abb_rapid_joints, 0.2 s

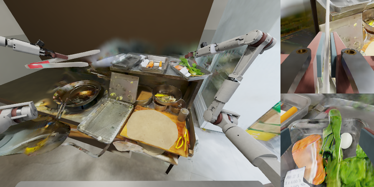R joints 165 -86 -74 -87 10 105 -20, 780 -348 494, 86 19 -48, 22 -98 0, 78. L joints -151 -60 84 -92 -69 104 21, 712 465 514, 61 -62 -50, -72 -69 -1, 7. Torso joints 535. Base. Head 0 38. Camera 112 -1 702, 78 0 -62, 0 -100 0
T_ROB_R: MoveAbsJ [165.4,-86.4,-74.5,-87.4,10.3,105.2,-19.6], vmax, fine, tool0;
T_ROB_R: g_MoveTo 78.2;
T_ROB_L: MoveAbsJ [-151.1,-60.2,84.1,-91.9,-68.8,104.4,21.4], vmax, fine, tool0;
T_ROB_L: g_MoveTo 7.0;
Set_torso [535.5];
Set_base [0.0,0.0,0.0];
Set_head [0.0,38.0];

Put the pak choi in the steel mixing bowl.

T_ROB_R: MoveAbsJ [165.5,-83.7,-74.3,-83.7,16.5,103.8,-15.7], vmax, fine, tool0;
T_ROB_R: g_MoveTo 69.5;
T_ROB_L: g_MoveTo 0.0;
Set_head [0.0,37.8];
